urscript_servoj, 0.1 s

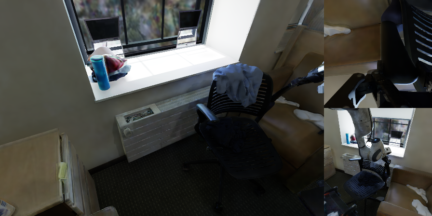R joints -8 33 2 -125 -8 194 -1, 687 -49 76, 58 -1 -81, -1 100 -3, 53. Camera 39 886 583, 74 -14 -66, -18 -98 2
servoj([-0.1418, 0.5797, 0.0374, -2.1857, -0.1354, 3.3900, -0.0198])
rq_move(101)

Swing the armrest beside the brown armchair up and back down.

servoj([-0.1399, 0.5542, 0.0391, -2.3030, -0.1217, 3.4164, 0.0035])
rq_move(216)
